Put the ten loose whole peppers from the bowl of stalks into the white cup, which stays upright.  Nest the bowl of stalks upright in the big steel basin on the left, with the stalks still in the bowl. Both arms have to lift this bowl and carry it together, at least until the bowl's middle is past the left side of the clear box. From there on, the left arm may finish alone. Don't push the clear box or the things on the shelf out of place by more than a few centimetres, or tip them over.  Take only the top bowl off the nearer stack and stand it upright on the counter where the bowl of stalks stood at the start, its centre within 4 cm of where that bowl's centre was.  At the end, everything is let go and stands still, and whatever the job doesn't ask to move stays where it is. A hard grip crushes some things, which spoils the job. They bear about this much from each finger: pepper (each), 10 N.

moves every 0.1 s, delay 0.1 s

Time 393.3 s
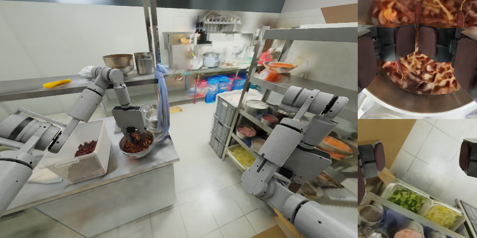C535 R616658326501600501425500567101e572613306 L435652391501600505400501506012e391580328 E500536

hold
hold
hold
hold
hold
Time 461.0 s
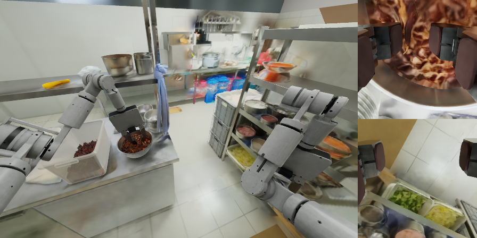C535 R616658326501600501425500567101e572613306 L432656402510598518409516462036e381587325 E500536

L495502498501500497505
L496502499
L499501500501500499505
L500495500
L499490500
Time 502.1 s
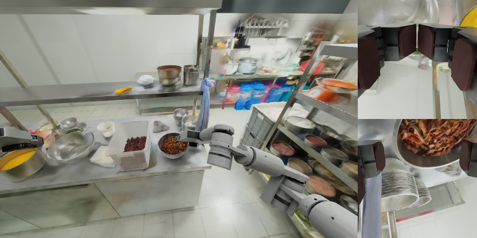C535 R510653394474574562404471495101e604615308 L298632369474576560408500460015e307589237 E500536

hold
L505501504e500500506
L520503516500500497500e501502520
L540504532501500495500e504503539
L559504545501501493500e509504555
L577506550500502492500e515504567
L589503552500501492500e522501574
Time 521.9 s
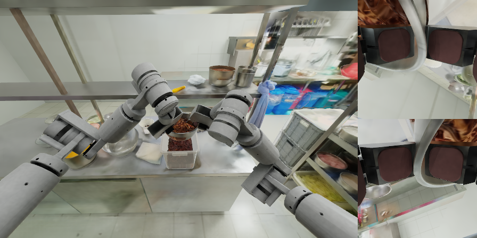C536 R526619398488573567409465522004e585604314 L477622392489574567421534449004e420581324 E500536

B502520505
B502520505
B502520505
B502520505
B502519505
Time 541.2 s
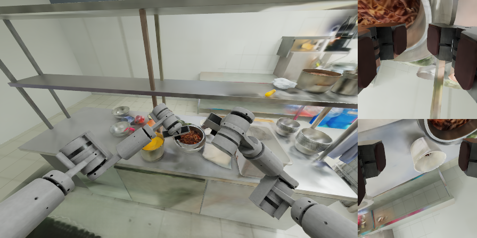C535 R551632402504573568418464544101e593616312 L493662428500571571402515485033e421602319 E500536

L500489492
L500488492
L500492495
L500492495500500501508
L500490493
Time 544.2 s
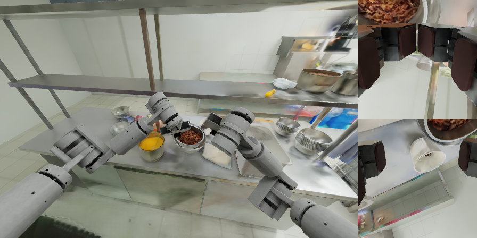C535 R551632402504573568418464544101e592616311 L493646417500571570402515485015e419596322 E500536

L500499498
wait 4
L500500500e500500500
L502502498499498497500e499500500
L505506495498495492500e498501500
L508508492497493489500e497501500
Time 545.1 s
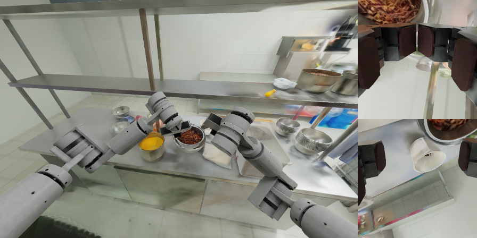C535 R551632402504573568418464544101e592616311 L494646415501572570403518482015e419596322 E500536

L509510489495491487500e497501500
L510512488494489485500e497502500
L512513486494487483500e496503500
L513513484493486482500e495503500
L513513483492485482500e495503500
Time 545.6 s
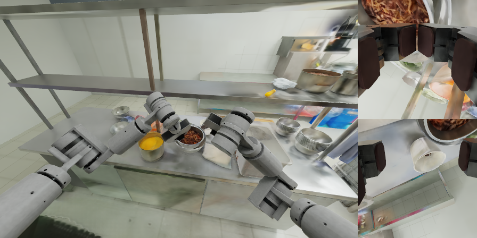C535 R551632402504573568418464544101e592616311 L499651409508577564418541460015e417597322 E500536

L513512482491484482500e495503500
L514511481490484482500e495504500
L513510482490484482500e494504500
L513509482491484483500e493504500
L511508483491485485500e494503500
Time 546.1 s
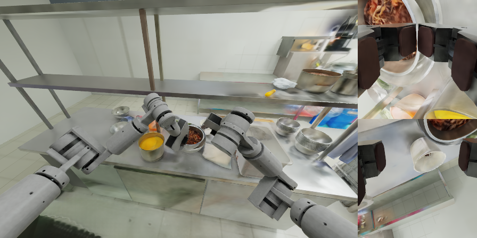C535 R551632402504573568418464544101e592616311 L506657399518582554452555431015e415598322 E500536

L511507484491487487500e496503500
L509505487492488489500e497502500
L507504489493490491500e497502500
L505503492495493494500e498502500
L503501495498496496500e499501500
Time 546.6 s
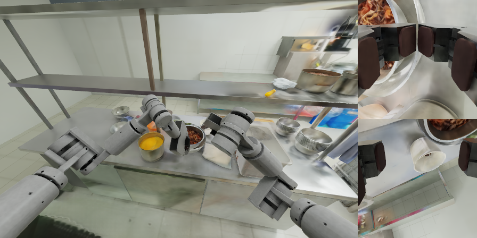C535 R551632402504573568418464544101e592616311 L512660392524585547481551416015e412600322 E500536

L501500498e499501500
hold
hold
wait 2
L501503501499500500515
L502505503500500500515
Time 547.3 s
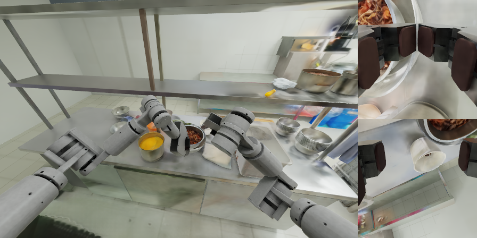C535 R551632402504573568418464544101e592616311 L512661391526585546485551415020e412600322 E500536

L503509505500500500505
L504512506
L502509504
L503508504500500501505
L503511506
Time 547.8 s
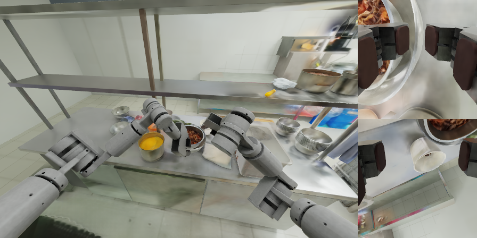C535 R551632402504573568418464544101e592616311 L514665393526585545485550415031e413602321 E500536

L503508503
L502507502500500500505
L503507503
L500505500
L499502496500500500505
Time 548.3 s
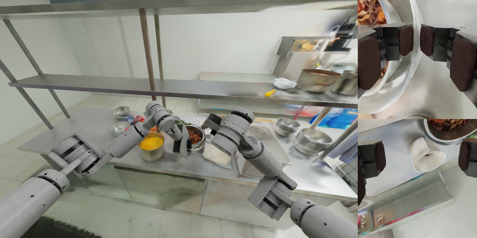C535 R551632402504573568418464544101e592616311 L515669395526585546485550415026e414603320 E500536

L499501493
L499500491
L498500491500500500505
L499500491
L499500491
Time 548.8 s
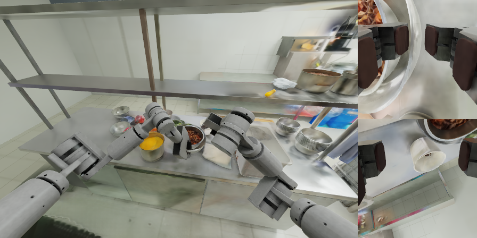C535 R551632402504573568418464544101e592616311 L515669392526585546485551415027e413604320 E500536

L498500491
L499500493
L499500495
L499501497
L500500499500500500505
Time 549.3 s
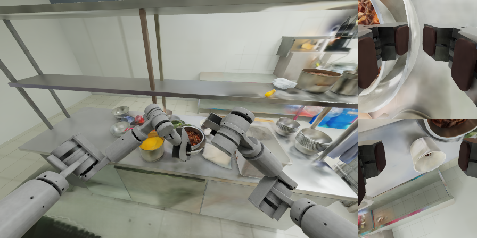C535 R551632402504573568418464544101e592616311 L514669389526585546485551415028e412605320 E500536

L500498502
L500495505
L499491501500500500506
L497488496
L496487494
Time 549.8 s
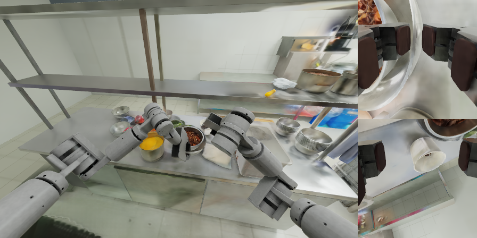C535 R551632402504573568418464544101e592616311 L513668388525585546484550415024e412604320 E500536

L496487494500500500507
L497489495
L498489495500500499489
L497488494500500500494
L496487494
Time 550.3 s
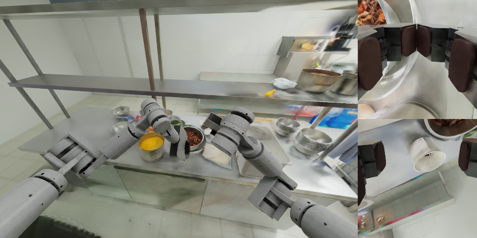C535 R551632402504573568418464544101e592616311 L511662385525585545484550415013e411602321 E500536

L497486494
L497487494
L497487494
L496488495
L493490497500500499507
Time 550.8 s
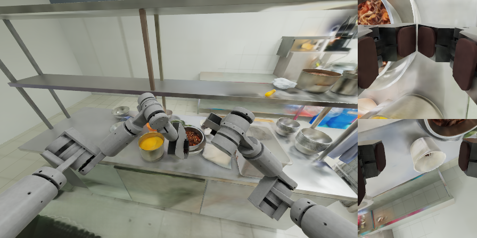C535 R551632402504573568418464544101e592616311 L509655382525586545484550415014e410600322 E500536

L490492499
L487492500
L487492500e489494504
L488493500
L487492501
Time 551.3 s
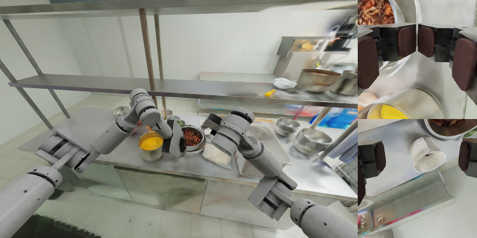C535 R551632402504573568418464544101e592616311 L504651381526585545485550415014e406598324 E500536

L488493500
L489493500
L488492500
L488492500
L488492500
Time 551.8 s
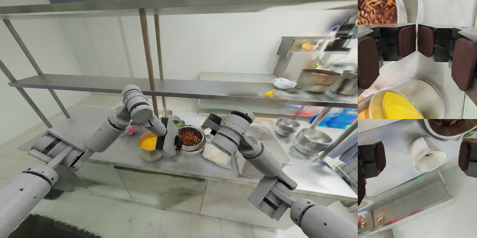C535 R551632402504573568418464544101e592616311 L498648381526585545485550414014e401597324 E500536

L488492500
L487492500
L488493500
L489493500
L488492500
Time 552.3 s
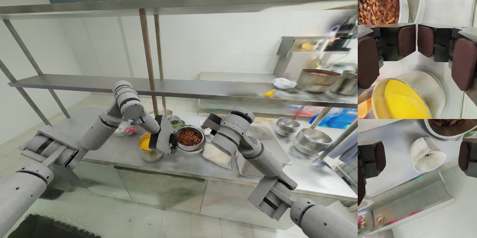C535 R551632402504573568418464544101e592616311 L491644380526585545485550414014e397596325 E500536

L487492500
L488492500
L488492500
L488492500
L488493500
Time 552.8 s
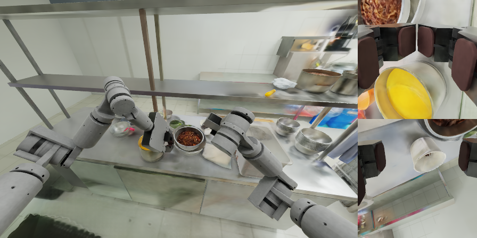C535 R551632402504573568418464544101e592616311 L485640380526586545485550414014e393595325 E500536

L494496500
L498499501
hold
hold
R506499502501500499500e503500500
R524495508501500496500e512500501
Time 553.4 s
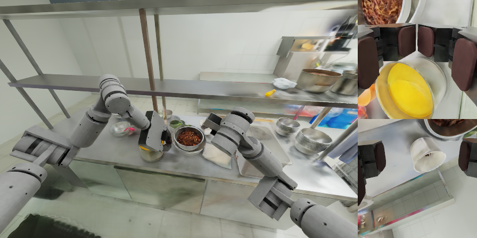C535 R551632402504573568418464544101e593616311 L483639380525585545485550414014e391594325 E500536

R546490514502499493500e523500502
R569485519503499490500e536501501
R586479520504500488500e544499500
R597474518504500486500e549498498
R603469513503500484500e551496496
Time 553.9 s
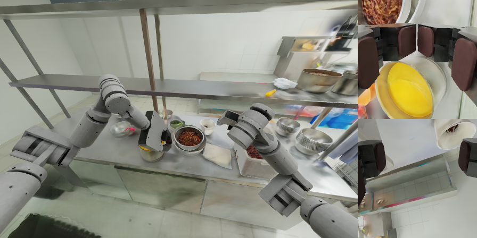C535 R584624409516568571411478541101e608615310 L483637380525585545485550414014e391592325 E500536

R602466506503501484500e549494493
R594465500503501485500e546494491
R581468496502501487500e539495490
R563474494502502490500e529495492
R538484495501501494500e518497494
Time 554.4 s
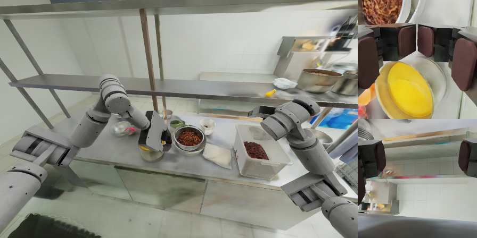C535 R630607411533558574408501540101e630612307 L483637380525585545485550415014e391592325 E500536

R514494498e507498498
R503499500
hold
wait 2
R508507499498500499500e504502496
R532526497494499499500e518509484
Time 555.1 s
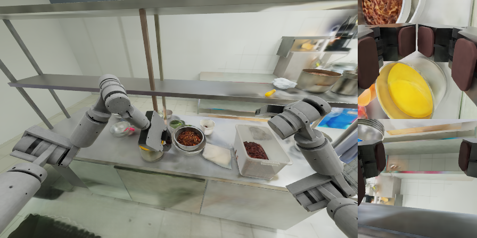C535 R637606411536556575409504541101e636614305 L483639380525585545485550414014e391594325 E500536

R562547491489498498500e536515466
R589561481486497497500e550517450
R606560470487497497500e556514437
R614549460489497496500e556507430
R611532455492497495500e551498431
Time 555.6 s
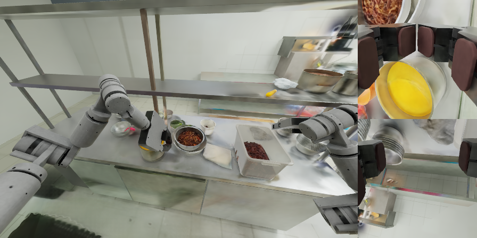C535 R676629403534568565406516531101e655618284 L483637380525585545485550415014e391592325 E500536

R599514456495497495500e543491437
R578501463497498495500e532488451
R548496477499499497500e519490470
R519498490e507496488
R504500497
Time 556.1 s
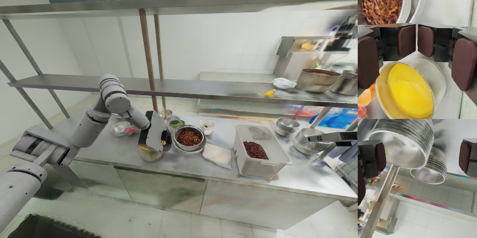C535 R715634386536570562407525526101e673615259 L483637380525585545485550415014e391592325 E500536

hold
hold
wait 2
R502502506e499500503
R508506521501499501500e497500508
R515512536503498503500e496500513
